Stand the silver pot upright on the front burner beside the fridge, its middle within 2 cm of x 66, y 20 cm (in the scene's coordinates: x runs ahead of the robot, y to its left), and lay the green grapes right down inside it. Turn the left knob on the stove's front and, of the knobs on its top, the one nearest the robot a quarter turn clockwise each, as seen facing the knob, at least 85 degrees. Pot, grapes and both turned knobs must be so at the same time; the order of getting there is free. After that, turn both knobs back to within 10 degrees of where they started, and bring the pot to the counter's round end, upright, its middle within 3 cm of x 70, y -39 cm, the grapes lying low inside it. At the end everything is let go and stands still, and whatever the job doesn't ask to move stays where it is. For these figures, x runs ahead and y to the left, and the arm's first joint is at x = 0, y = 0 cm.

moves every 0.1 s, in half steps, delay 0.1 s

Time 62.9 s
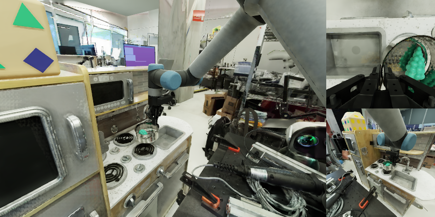C520 R494585419500600501438500422006

R641538702498530500494
R659542678498528498494
R689544675498532498494
R666540650500526500494
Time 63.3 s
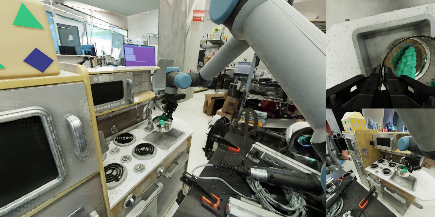C520 R522590456500600500424500436006

R650536610500522500494
R637534588498518500494
R637532586498520498494
R562520533498508500494
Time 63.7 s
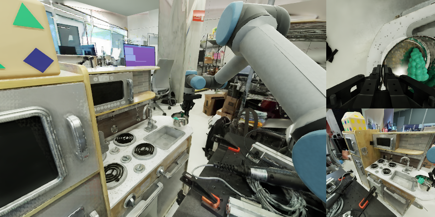C520 R551595479500600501414500448006

R516512504
R502512496
R502510496
R500510496
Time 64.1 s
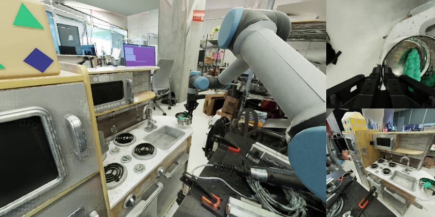C520 R556596482500600500413500450006

R500508496
R500506498
R500504498
R500504498
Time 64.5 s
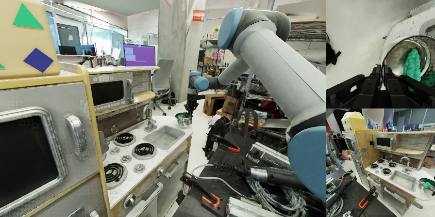C520 R556597482500600500413500450006

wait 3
R494508508
R486512516
R480516520
R482514518
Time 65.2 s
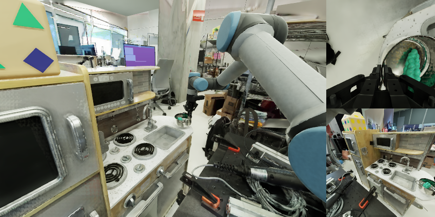C520 R555599483500600500413500450006

R488512510
R496508504
R498510500
R498516500
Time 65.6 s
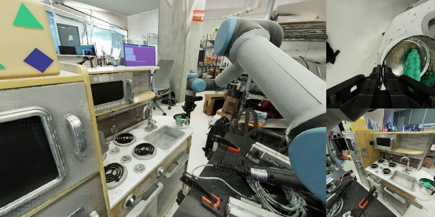C520 R553601485500600500413500450006

R498514500
R498510502
R498504502
R498504502
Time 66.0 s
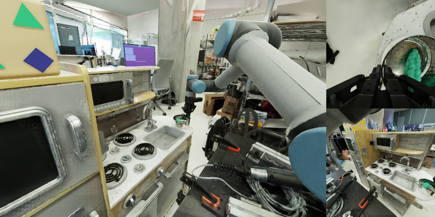C520 R553603485500600500413500450006

R500502500500500500518
R500502500500500500518
R498502500500500500518
R498502500500500500507
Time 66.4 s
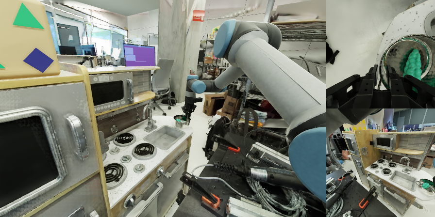C520 R553603485500600500413500450017

hold
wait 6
R500468500
R500436500
R514410490500500500540
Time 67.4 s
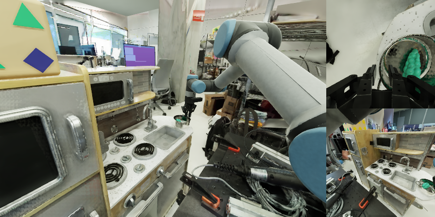C520 R553601485500600500413499450023

R528408478500500500540
R538406469500500500540
R538406471502500500540
R524436484502500500534
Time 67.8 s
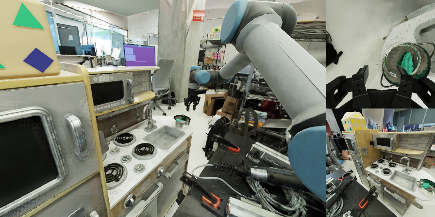C520 R557586481500600499413499450057

R512468494502500500522
R502492500500500500509
R502492500
R502492502
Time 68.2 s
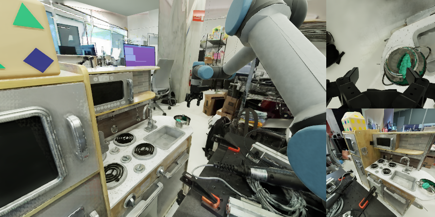C520 R559581479500600499413500450085

R502492502
R502494502
R502496502
hold
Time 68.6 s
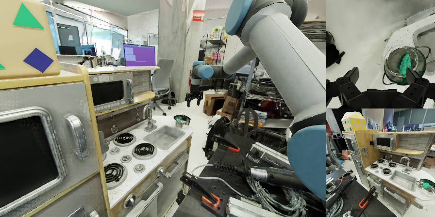C520 R560580480500600500413500450085

hold
hold
hold
hold
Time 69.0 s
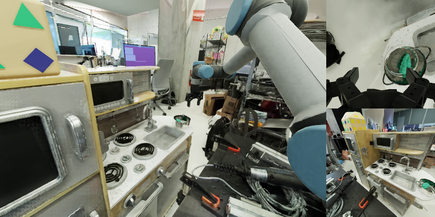C520 R560580480500600500413500450085

hold
hold
hold
hold
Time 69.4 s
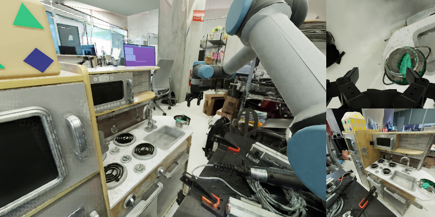C520 R560580480500600500413500450085

hold
hold
hold
hold
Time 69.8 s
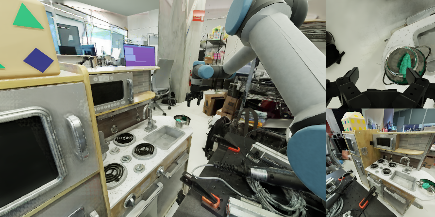C520 R560580480500600500413500450085

done
